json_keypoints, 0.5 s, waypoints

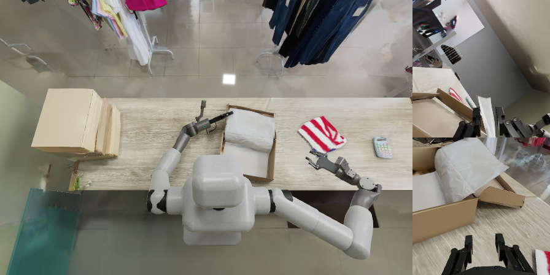R 234 -492 194, 62 72 -32, 78 -58 21, 31. L 501 -100 155, 32 -91 26, -50 8 86, 21. Camera -38 41 1222, 34 0 -94, 0 -100 0
{"right": {"points": [159.8, -578.0, 232.5, 214.3, -477.3, 188.4, 254.0, -507.0, 199.2]}, "left": {"points": [462.8, 9.2, 123.2, 491.2, -98.3, 172.6, 511.4, -101.4, 137.4]}}

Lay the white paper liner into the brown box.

{"right": {"points": [159.1, -577.6, 232.4, 199.6, -466.5, 184.7, 267.1, -516.8, 202.7]}, "left": {"points": [473.3, 66.8, 133.1, 503.6, -40.3, 184.5, 525.2, -44.1, 138.7]}}
